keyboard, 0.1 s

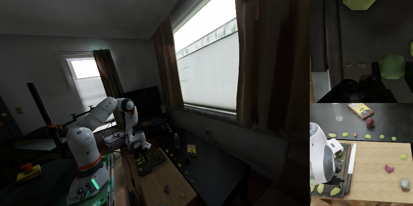R -244 789 779, -2 100 1, -39 -1 92, 29. Camera 885, -4 22 97, 98 18 0

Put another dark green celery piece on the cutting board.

> d1 f8 x29
